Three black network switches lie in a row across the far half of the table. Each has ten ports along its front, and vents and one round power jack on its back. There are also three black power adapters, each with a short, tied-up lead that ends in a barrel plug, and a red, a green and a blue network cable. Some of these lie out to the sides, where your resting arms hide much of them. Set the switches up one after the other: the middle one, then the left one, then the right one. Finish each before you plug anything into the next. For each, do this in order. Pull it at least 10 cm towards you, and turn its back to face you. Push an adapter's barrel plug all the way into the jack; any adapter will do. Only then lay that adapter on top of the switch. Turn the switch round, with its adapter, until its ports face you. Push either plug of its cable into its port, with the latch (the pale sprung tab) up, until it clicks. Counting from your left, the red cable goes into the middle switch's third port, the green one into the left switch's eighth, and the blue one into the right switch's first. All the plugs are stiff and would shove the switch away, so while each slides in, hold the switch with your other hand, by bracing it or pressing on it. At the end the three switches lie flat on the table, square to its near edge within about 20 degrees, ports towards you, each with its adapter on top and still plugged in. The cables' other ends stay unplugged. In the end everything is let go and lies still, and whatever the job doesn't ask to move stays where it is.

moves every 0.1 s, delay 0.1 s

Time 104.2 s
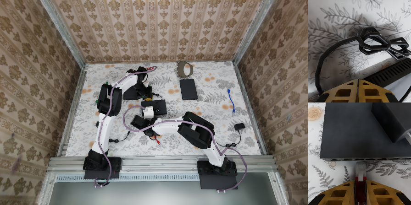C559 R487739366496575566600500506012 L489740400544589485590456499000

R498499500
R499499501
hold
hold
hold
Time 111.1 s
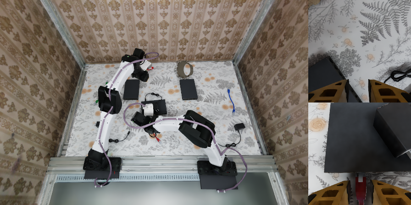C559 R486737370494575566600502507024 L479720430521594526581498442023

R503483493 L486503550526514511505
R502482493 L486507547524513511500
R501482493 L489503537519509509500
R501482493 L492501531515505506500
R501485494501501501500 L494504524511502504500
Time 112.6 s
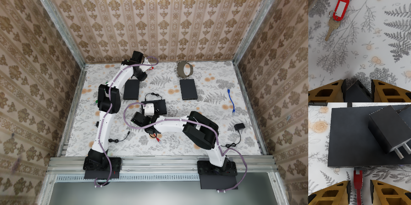C559 R487733367495575566600502506024 L475726442517589543568521430029

L493520513502499503500
L493520513502499503500
L493520513502499503500
L494518512502499503500
L496511510
L499501507
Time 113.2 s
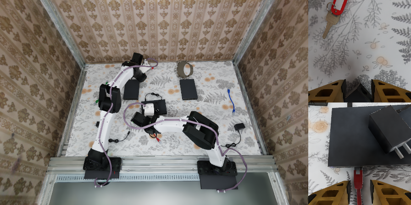C559 R487733367495575566600502506024 L474732443514590542568522430029

L502494505503500499500
L502493503
L501495501
L501496499
L501496499
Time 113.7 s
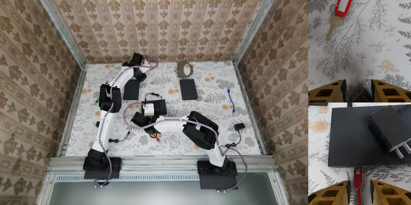C559 R487733367494575566600502506024 L473732445514588545568524431029

L501497499
L501497499
L501497499
L501497499
L500497499
L500497499
L500497499
L500497499
L500498499
L500498499
L500498499
L500504498499500501500
L500508497
L500511496
L500514496498500501500
L500515496
L500514498498500501500
L500515498
L499518497
L499520497
L499521497497500501500
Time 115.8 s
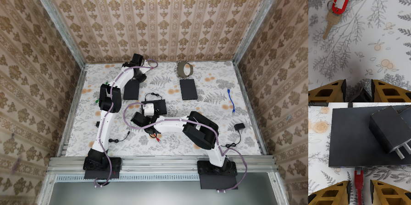C559 R487733367494575566600502506024 L473734445513589544568524430029

L499520497497500501500
L499518498
L499518498
L499518498
L499518498
L499518498
L499517498
L499515498
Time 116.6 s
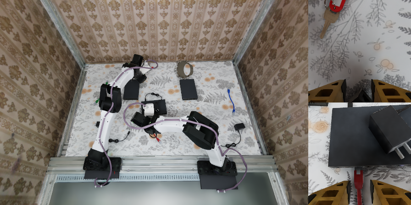C559 R487733367494575566600502506024 L473736444513589543568524430029

L500509498
L500503499
hold
hold
hold
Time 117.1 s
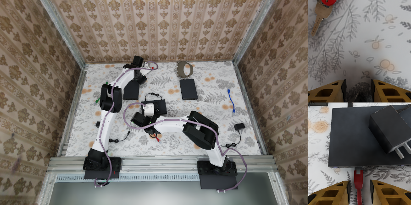C559 R487733367494575566600502506024 L473739444513590542568523430029

hold
L498485502502498499500
L496471504504497497500
L487476504502493498500
L479480504500490498500
L469482501497485498500
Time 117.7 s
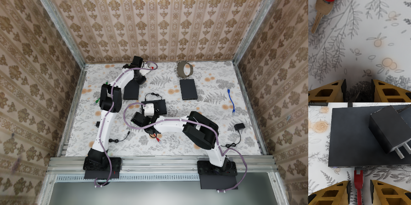C559 R487733367494575566600502506024 L472739444512590541569522431029

L462483496494481498500
L456483489491478498500
L451483484490475499500
L461481486492480500500
L463482480491480500500
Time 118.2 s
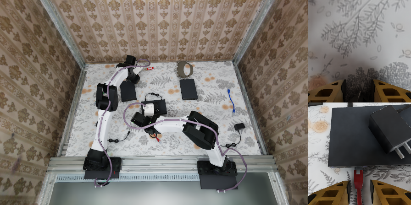C559 R487733367494575566600502506024 L459741444507593537583515446029

L464484476490479500500
L461483471488476499500
L458483468487475499500
L458482466486474499500
L460480465486474500500
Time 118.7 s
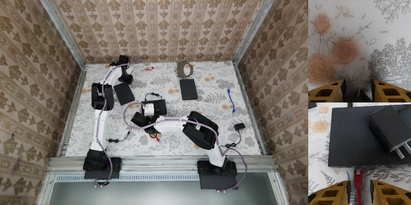C559 R487733367494575566600502506024 L446741440502596528594508467029

L465479461485474499500
L469480456483474499500
L472479453483474497500
L475479451482474496500
L478480449483474496500
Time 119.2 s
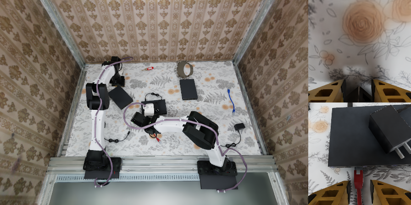C559 R487733367494575566600502506024 L433741430498599513600502496029

L480479449483474495500
L484479451486474495500
L486479453489474495500
L489480453491474495500
L491480455493474495500
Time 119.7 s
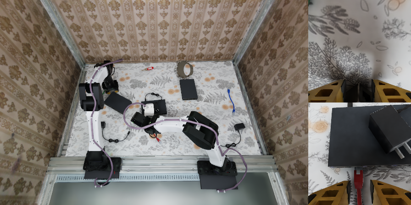C559 R487733367494575566600502506024 L423741416500600497596501527029

L494480458495473495500
L496481460497473495500
L499481463497475496500
L502482466498477496500
L504483478499484497500
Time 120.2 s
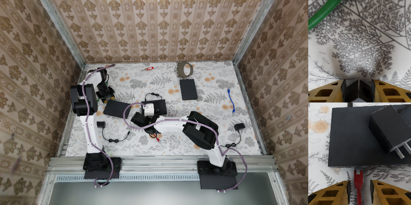C559 R487733367494575566600502506024 L419741400505599490584501554029

L505484484499488497500
L504484488500490497500
L504482490500493497500
L505480491500495497500
L504476492498497498500
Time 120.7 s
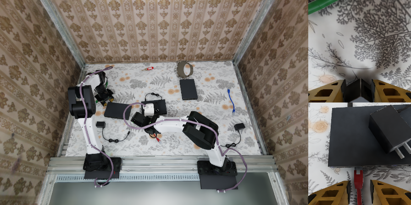C559 R487733367494575566600502506024 L419740396507599491577500564029

L504472491497498499500
L502464488496499500500
L501456485494500500500
L501460485494500500500
L501466485495500500500
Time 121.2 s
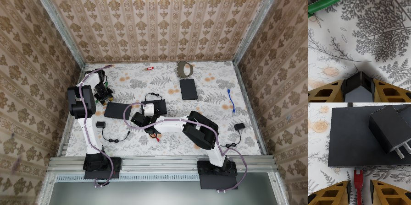C559 R487733367494575566600502506024 L419737396507599489576501565029

L502473485496500500500
L502476486497500500500
L502476489
L502476489
L502479490
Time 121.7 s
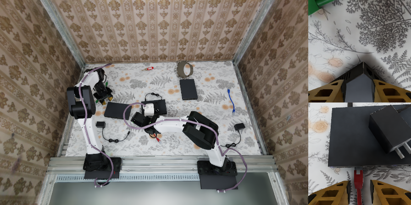C559 R487733367494575566600502506024 L419734394507599487576502565029

L501486492
L501495493497500500500
L501501494496500500500
L501503496
L500503499
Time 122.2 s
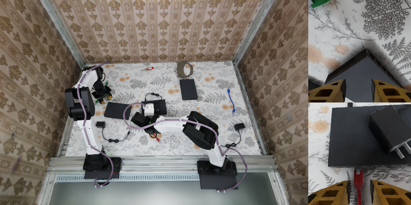C559 R487733367494575566600502506024 L419728392507599486576503565029

L500504501
L500504501
L500504501
L500504500
L500504500
L499504500
L499504500
L499504500
L500504500
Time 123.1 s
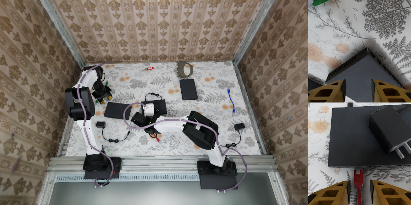C559 R487733367494575566600502506024 L419728392507599486576504565029

L500502501
hold
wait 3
R493499507499494502500 L507500491506506501500
R486498513497489504500 L514501481511512502500
R476491520497484508500 L519500473515516502500
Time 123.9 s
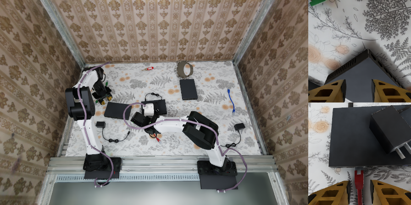C559 R486733367493575566600503508024 L420731390507599485577504564029

R468484526498482511500 L521490480520520502500
R470482524499485511500 L514487497521516502500
R467481524500483512494 L513491497521517502500
R466483522499481512494 L515496491521518503500
R466485525498478512494 L520497481521521503500
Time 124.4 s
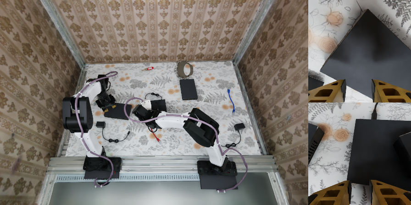C559 R480732374477576561597511523021 L427731378504600497587498549029

R466484527498477513500 L522493483523522502500
R465482526499476513500 L522491487525522502500
R464480524499476514500 L521493487525522502500
R462480522499475514495 L522494486525522502500
R464480522499475514495 L522494486525522502500
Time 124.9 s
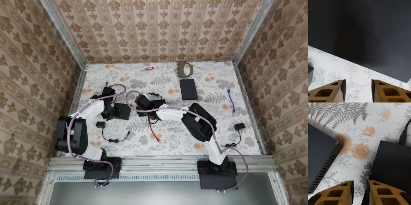C559 R472732382458576549589522541016 L435731365504599515597493524029

R465480522499475514495 L523493486525522502500
R467480521499475514500 L523493486525521502500
R469480519499475513500 L523493486524521502500
R471482516498474512500 L523494485524520501500
R474484514497474511500 L523494485524519501495
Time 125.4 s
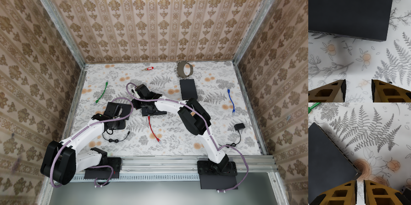C559 R461729392439571535573534559010 L445731353509593535600492494029

R477487512496475510500 L522494485523518501495
R485490505497480508500 L515493494519512500500
R487490502496481507500 L513494497517509499500
R488490501496482507500 L512495497515507498500
R487488505497483508500 L513497495515507498500
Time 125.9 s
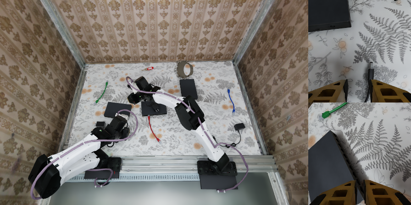C559 R453728397428566519557541571010 L451731345516587547596499470025

R493489503498486507500 L511496499513504497500
R497494501497487505491 L507499504511501496500
R497496499496488505491 L504501507509499496500
R496496500496488505500 L505503508508499495500
R498497499496488504500 L507502508508500494500
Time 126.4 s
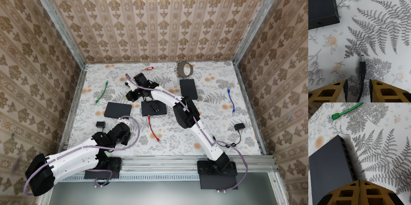C559 R449729399423563509547546576000 L453733341517584552593503464025

R499497500496489504500 L508503507508500494500
R500497499496489504500 L508503507508500494500
R501496498496490504500 L508501507507500494500
R503495497496492504500 L508497508507500494500
R504493496497494503500 L507495508507500495500
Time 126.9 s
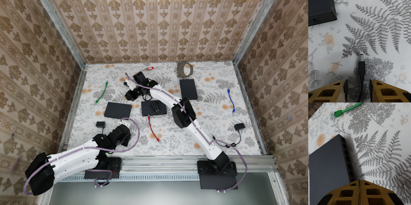C559 R447731400422563502541548577000 L454736341519583553593503463025

R504491497498495504500 L506496507506499495500
R503490499499495504500 L506496507506500495500
R503490499499495504500 L506497506506500495500
R502490500499496504500 L505496506505500496500
R501492500500497503500 L505496505504500497500
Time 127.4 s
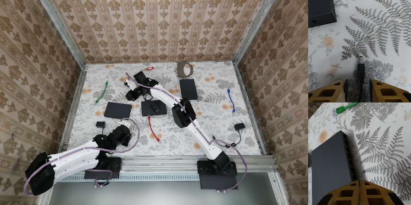C559 R448730400422562498538550577000 L454736342519581555593502463025

R499497498500498502500 L505494505503500497500
R498500497 L503496503
R498500498 L501498501
R499501499
hold
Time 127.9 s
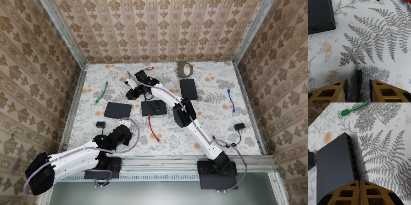C559 R449729400420560497535551578000 L455735343522579558593501464025

hold
hold
hold
hold
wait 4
R499498501
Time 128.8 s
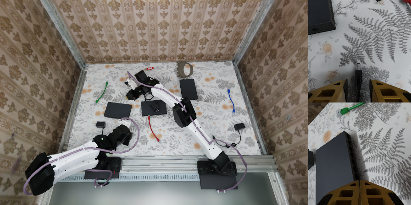C559 R449729399420561496536552578000 L455735343522579558593501464025

R499498501
R499498501
R499497502
R499497502
R499497502
R501504501499500499500 L500506502
R502511500498500498500 L501510505
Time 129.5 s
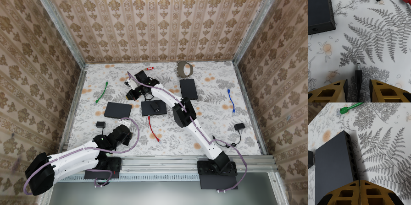C559 R449730399421561496536552578000 L455735343522579558593501463025

R502511499 L502509504
R503517497497500497500 L504508504
R504521496496500497500 L506505505501501497500
R504525496495500496500 L506505505502500497500
R504524496496500496500 L505503505502500497500
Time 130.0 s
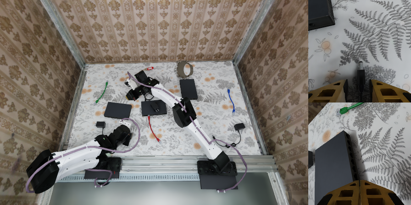C559 R449730399421561496536552578000 L455738344520580557593503463025

R503522496496500497500 L505503504501500497500
R504520496496500497500 L505502504501500497500
R504522496496500497500 L504504503501500497500
R504523496496500496500 L504504503501500497500
R504523496496500496500 L503504502501500497500
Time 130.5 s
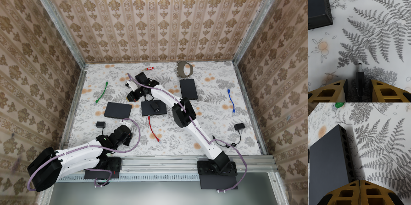C559 R449734399422562495537553577000 L455740344520580557593503463025

R504521496496500497500 L504502503501500497500
R504517497497500497500 L504501503501500497500
R503514497497500497500 L504500503
R503513497497500498500 L503500502
R503513497497500498500 L503501502
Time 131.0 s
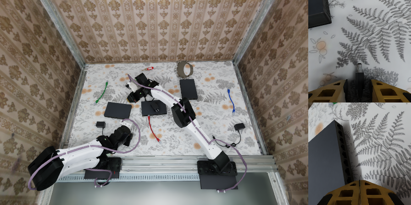C559 R450736398422563494537553576000 L455741344521579557593503463025

R503513497497500498500 L502501501
R503513497497500498500 L502500501
R503512497497500498500 L502499501
R502508498
R502503499
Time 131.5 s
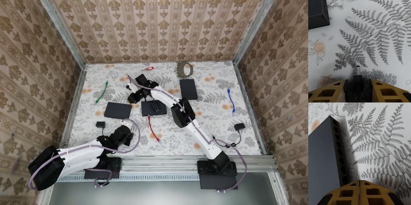C559 R450739398423563493538554575000 L456741344522579557593501463025

hold
R501497499
R501497500
R500496500
R500496501
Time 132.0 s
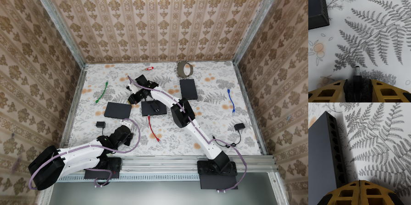C559 R451741397424564492538555574000 L456741344522579557593501463025

R500495501
R499495502
R499495501
R499496502
R499497501
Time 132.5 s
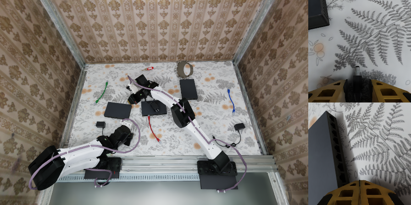C559 R451740397424564492539555574000 L456741344522579557593501463025

R499497501
R500498501
hold
hold
L499500500500499500475
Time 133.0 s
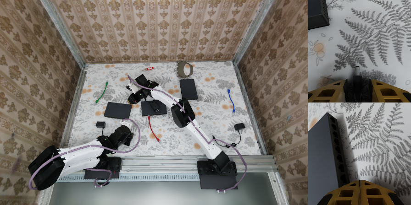C559 R451740398424564492538555574000 L456741344522579557593501463025

L499500500500499500475
L499500500500500500492
L499500500500500500493
L499500500500500500493
L500500499500500500493
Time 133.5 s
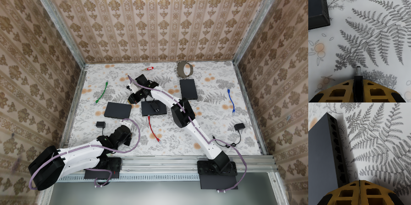C559 R451740398424564492538555574000 L456741345522579558593501463008

hold
R499499499 L502486505502499498492
R498498498 L505472510504498495492
R498497498 L506464514506498494492
R497498497 L496473521504494496492
R497498496 L484489521501491500492
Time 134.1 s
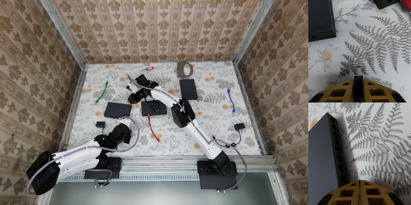C559 R451740398424564492538555574000 L456734347524575562594498466008

R496498496 L478501520498491503492
R496499496 L489499513499496502492
R496498495 L495498513500498501492
R496498495501499500500 L499496515501499499492
R496497496 L497495518502498499492
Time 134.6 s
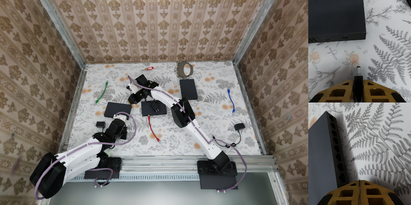C559 R451741397424564492539555574000 L447737352513579561598501478008

R496495497 L499493518503499498492
R496495497 L502492517504500498492
R496495497 L505489516505500497492
R496495497 L507492516504501498492
R496496496 L507494515503502498492
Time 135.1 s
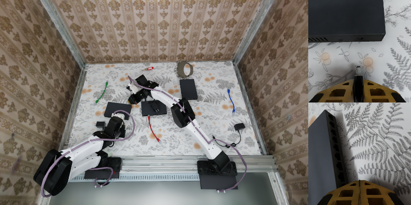C559 R451741397424564492538555574000 L444739354509580559599502483008

R496496496 L507495516503502498492
R496496495500499500500 L508493516504502498492
R496496495 L509491515505502498492
R496496495 L508491512504502498492
R496496496 L507491510503502498492
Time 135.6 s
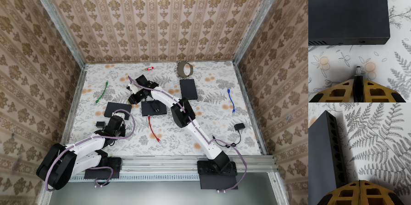C559 R451741397424564492538555574000 L444741356508581558599502483008

R496496496 L507491510503502498492
R496496496 L507491510503502498492
R497498497 L507491510503502498492
L506491509504502498492
L504493507503501498492
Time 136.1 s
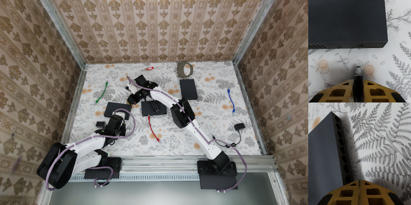C559 R449739396423564491537555575000 L444740357509580559598502482008

R502503501 L502496504
R501503501 L501497502
R501503501 L501498501
R501503501
R501503501
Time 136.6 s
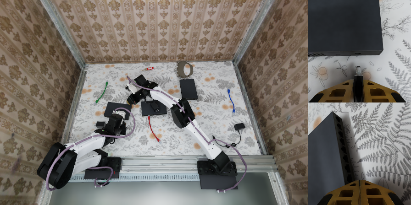C559 R449739396424564491537555575000 L445738358510579561598501482008

R501503501
R501503501
R501503501
R501502501
R501502501
R501502501
R501502501
R501502501
R500502500
R500502500
R500502500
R500502501
R500502500 L500501502
R500502500 L500500504
L500500507
L500501509
L500502509
L501502507
L500501505
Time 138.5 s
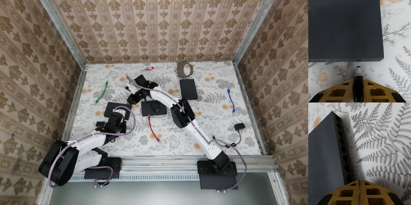C559 R449739396424564491537555575000 L446738360510579560598500483008

L500501503
L500502502
L499502502
L499502502
L499502501
